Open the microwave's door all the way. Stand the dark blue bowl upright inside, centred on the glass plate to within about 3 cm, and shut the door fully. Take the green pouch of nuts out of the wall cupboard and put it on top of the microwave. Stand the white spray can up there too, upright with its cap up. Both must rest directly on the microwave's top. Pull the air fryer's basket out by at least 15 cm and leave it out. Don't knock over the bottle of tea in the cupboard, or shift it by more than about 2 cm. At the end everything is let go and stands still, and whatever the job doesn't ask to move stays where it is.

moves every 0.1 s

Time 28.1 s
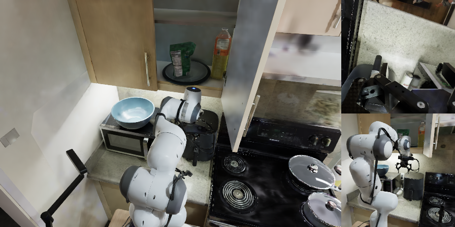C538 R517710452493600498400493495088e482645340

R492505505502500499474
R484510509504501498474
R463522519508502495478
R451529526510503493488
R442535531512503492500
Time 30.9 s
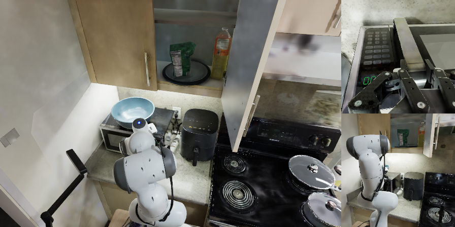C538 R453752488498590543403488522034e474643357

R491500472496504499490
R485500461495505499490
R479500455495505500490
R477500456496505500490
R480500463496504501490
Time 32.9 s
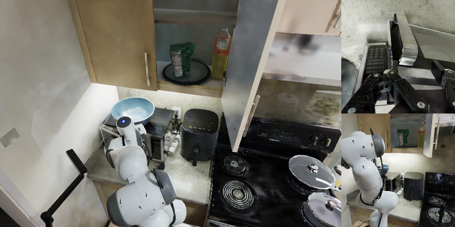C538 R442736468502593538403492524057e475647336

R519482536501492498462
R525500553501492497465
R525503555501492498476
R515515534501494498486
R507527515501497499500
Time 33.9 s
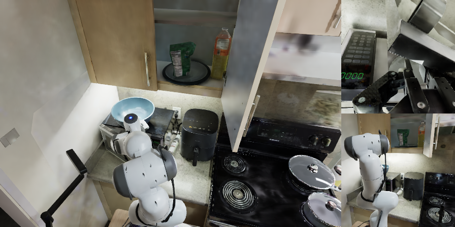C538 R438746482494593537401491507020e475643355

R463500483497492502500
R458501488496488501500
R456501491496485500500
R452500494495481499500
R451500494495479498500
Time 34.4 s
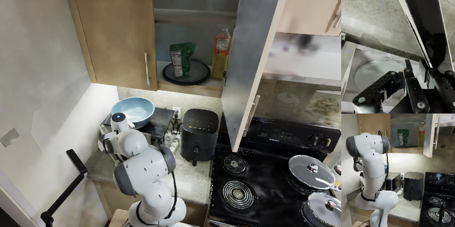C538 R415746476486595527402492480020e475643359

R451499495495479498500
R451499496496478498500
R454499497497477498500
R456500498498477498500
R458500500499475498500
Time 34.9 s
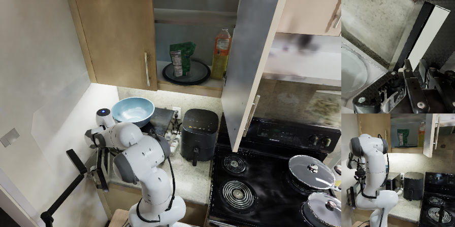C538 R390746473481597515420494441020e470645373

R461500501500474498500
R465499502501474498500
R468499502502475498500
R475499502502480499500
R480500502501485499500
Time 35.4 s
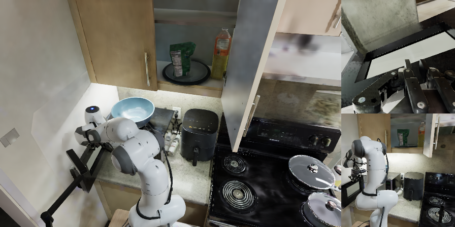C538 R373746473479597509452498412020e466648384

R489500502501490499500
R492500502500494499500
R497499502
R498499502
R498499501
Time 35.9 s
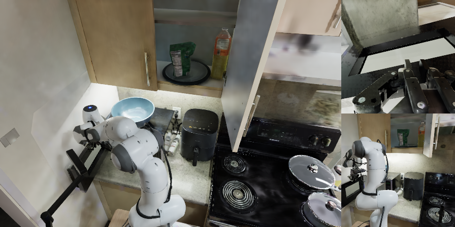C538 R371746473480598507459498409020e465649385

R498499501
R498499501
R498499501
R498500501
R498499501
R502489502
R507478502
R521459502502497499500
R534451500503494496500
R545450501507489493530
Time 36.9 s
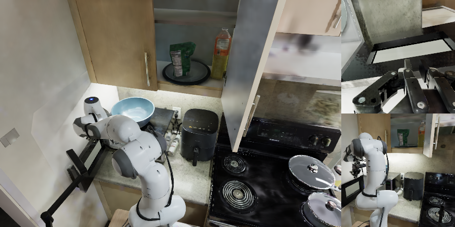C538 R380729474482598512465505406022e469646376

R550456501510484491530
R554460502512483489527
R555459502512483489517
R553460503511484490507
R553463505510485491500
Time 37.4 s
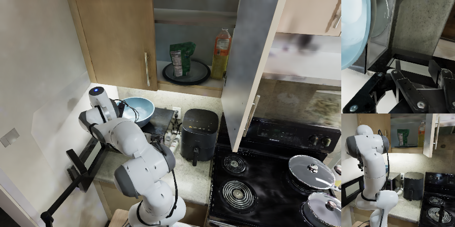C538 R406706476493596529498529404051e476643357

R554475512507490493500
R554484517505494494500
R550497523501497497500
R545502525
R531504518499501500500
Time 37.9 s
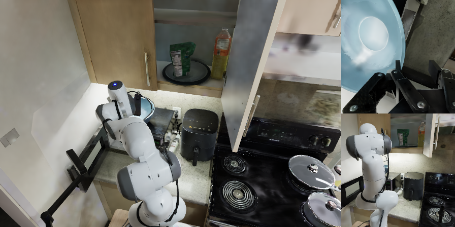C538 R431701486497594534507534406051e479643353

R519502511
R505500502
R504499501
R503500500
R503500500
R503500500
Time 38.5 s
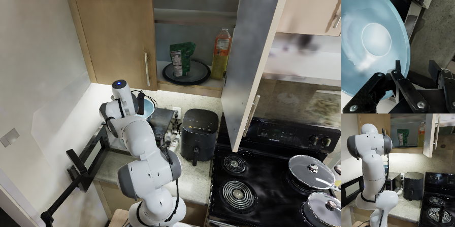C538 R434701488497594534507534406051e479643354

R502500499
hold
hold
R500504501
R500508504
R500516509
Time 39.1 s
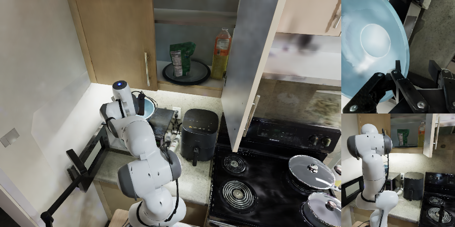C538 R434703489498594533507533406051e479643355

R500522513
R500523514
R499520513
R499512508
R500508505
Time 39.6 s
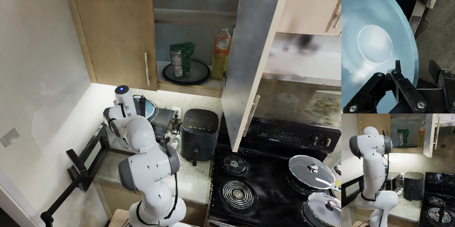C538 R434713494498594533507533406051e478643360

R500503502500500500460
R500501501500500500460
R500500501500500500460
R500500501500500500464
R500500501500500500474
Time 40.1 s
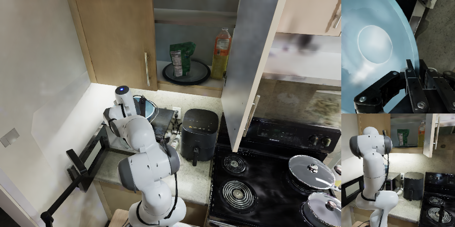C538 R434713494498594533507533406011e478643360

R500500501500500500484
R500500501500500500494
R499499501501500500495
R499500501501500500495
R499494500
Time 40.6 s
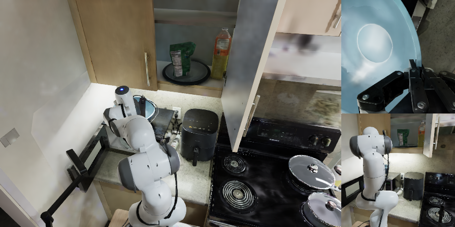C538 R434713495498594534507534406006e478643360

R499488498
R496479489
R493477480
R485485460
R481494446
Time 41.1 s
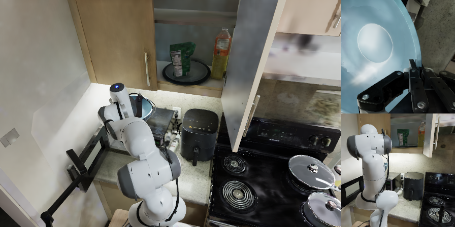C538 R430705484498594533507534406006e479644352

R479502438
R480501441500499501495
R484509447
R486516451
R491530457
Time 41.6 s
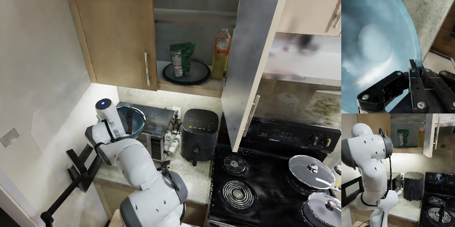C538 R421710455498594533508533406006e485648331

R494537461
R499547467
R500551469
R501554470
R501554470
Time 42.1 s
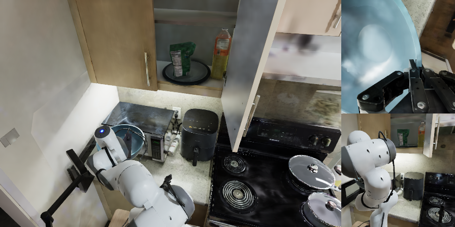C538 R421736438498595533508533406006e489653321

R502551478
R502549485
R506541512
R508535532501499500495
R508522537
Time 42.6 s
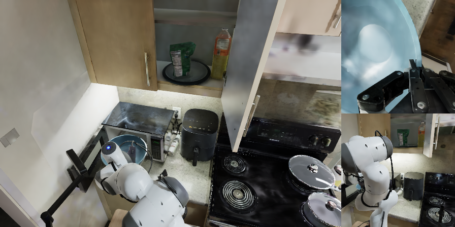C538 R424758440497594533509534406006e486650327

R505514526
R500501509
R501499503
hold
hold
R498500505
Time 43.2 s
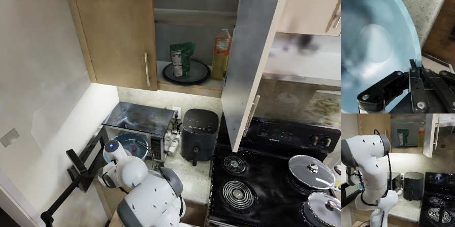C538 R424760445497594534509534406006e481647335

R495500511
R486501525499500501495
R481502535
R479502542498501501495
R482502541
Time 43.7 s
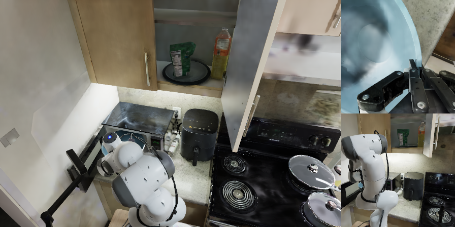C538 R416761460496595532508532406006e474644352

R488501540499503500495
R493501539500504499495
R498502540500505499495
R500501539500506500495
R503502539500506500495
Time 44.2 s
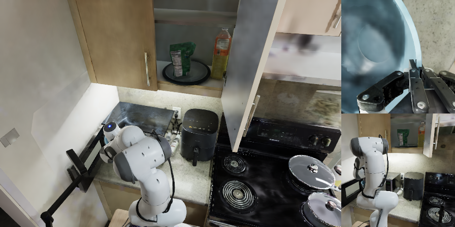C538 R414762480498595531500531405006e472645373

R503501540500506499495
R503502540500507499495
R503502540500507500495
R503504533500505500495
R502506525500503499495
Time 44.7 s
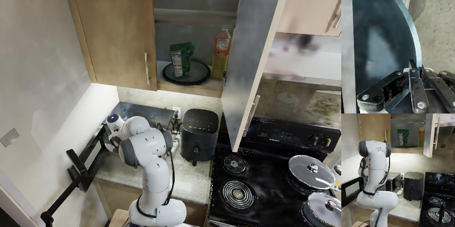C538 R416764499502595531490531406006e472649390

R500510512
R500512504
R500510499
R500506501
R501502501500500500525
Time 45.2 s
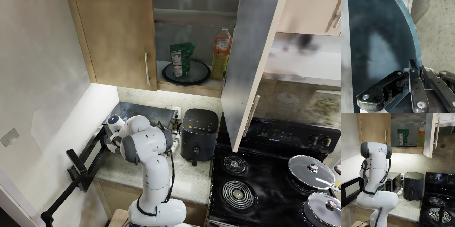C538 R416768501503595531490532406006e472651395

R500501500500500500525
R499496499501501500523
R497491497503501500513
R495481493507502498500
R494475489509503497500
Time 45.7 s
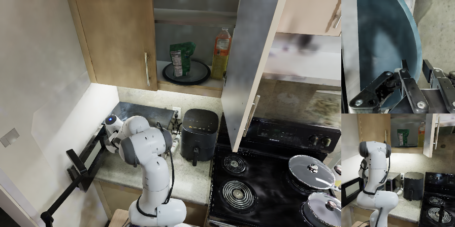C538 R414762500504592538488538408031e472650391

R491483482511504497469
R491495477511504498469
R493512481511503498473
R496518489511503498484
R500520505509503498494
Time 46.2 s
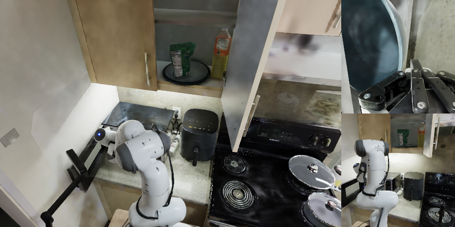C538 R410763492510583555485556418000e470648385

R502520513508502498500
R505510522506501499500
R505504522505500499500
R506500521503500499500
R506501521503500499500
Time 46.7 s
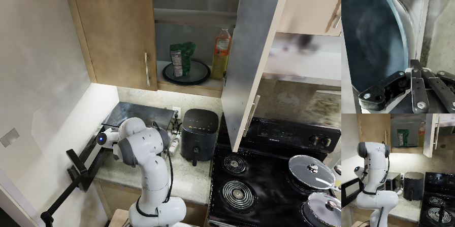C538 R413767502513578562485563424000e469651393

R506502521503500500500
R506501522504500500500
R506501519503500499500
R504501517503500499500
R503501512
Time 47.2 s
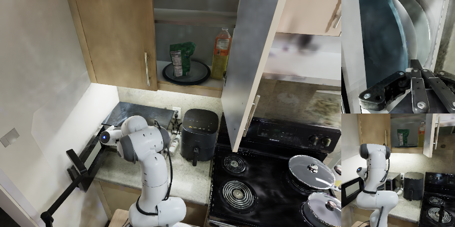C538 R415767512513574566486567427000e469653398

R502501507
R501501503
hold
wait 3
R498498491498500502500
R495495483497499504500
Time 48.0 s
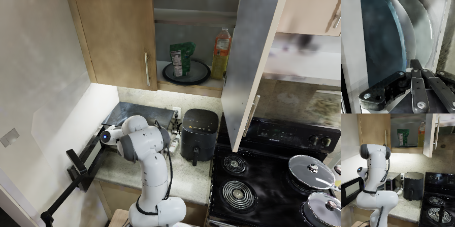C538 R415767512512575565485566427000e469653397

R488485464494498507500
R483478451491497510500
R473470454490497511500
R467466466490498510500
R457463481491498509500
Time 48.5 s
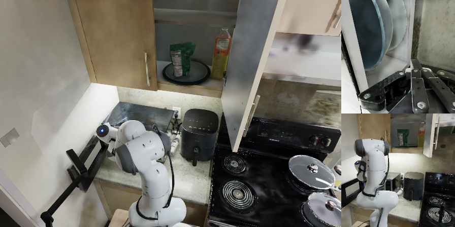C538 R401752493494584554477552417000e471646381

R453461487492498508500
R451461489492498508500
R450464487490498509500
R447475484484497512500
R444485482480496514500
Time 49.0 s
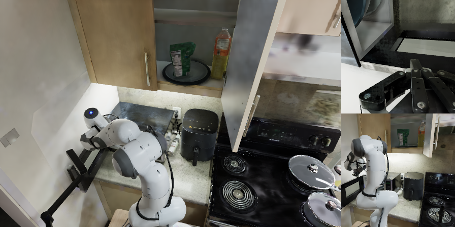C538 R374735486475590536473530408000e468647380

R442498480477494516500
R444503479477493516500
R465516486485495510500
R486526495493498504500
R499526497
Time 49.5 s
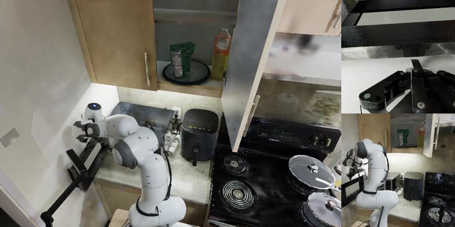C538 R356742480458590510477499403000e464652393

R498517497
R499505498
R500502498
hold
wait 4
R502500499
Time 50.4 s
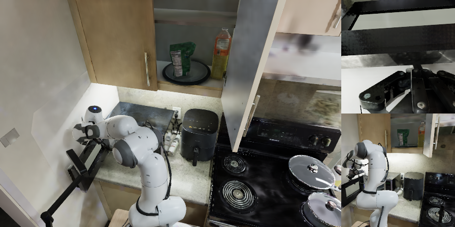C538 R355744479457590509477499403000e464652394

R504501499
R509502497500503500500
R513502496500504500500
R519502492500507499500
R522502490499509499500
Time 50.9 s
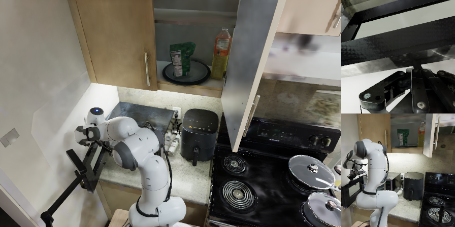C538 R361745477459590513469499405000e466650388

R529501489499514498500
R535500488498518497500
R544500488498521495500
R547501489498524495500
R551501494498525496500
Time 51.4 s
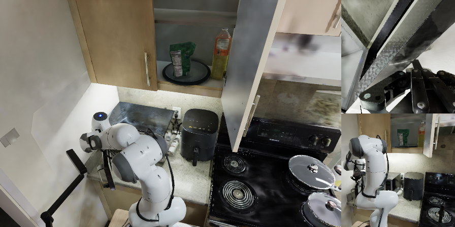C538 R382745472471593522436499423000e469645372

R551501496498525497500
R552499501499524498500
R553500504500524498500
R551500509501523499500
R550501514501522500500
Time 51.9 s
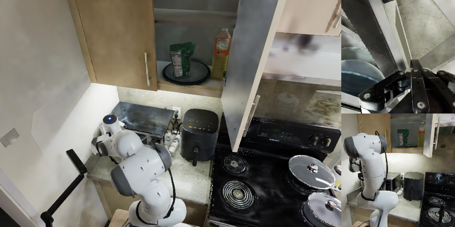C538 R409745474486594531409500459000e472643359

R544500520501520501500
R542500523502519500500
R538499525503518500500
R535500526503517500500
R528501525503514500500
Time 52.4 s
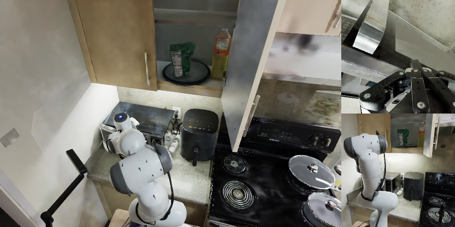C538 R430745486497592538400500492000e472644360

R523501525503512500500
R514500520502509500500
R510500516500506499500
R505499512500503500500
R504499510500502500500
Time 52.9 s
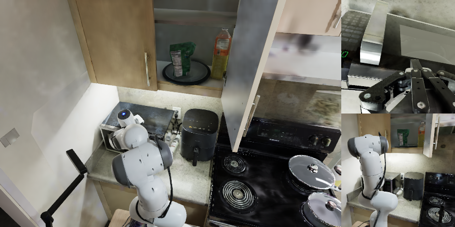C538 R436745495502592540400500505000e472644366

R502500507
R501500505
R500500503
hold
hold
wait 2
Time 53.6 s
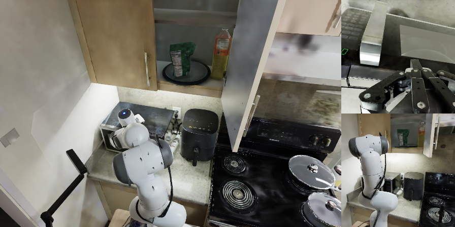C538 R437745497502591540400500505000e472644367

R500500502
R501500503
R501500504
R501500504
R501500503
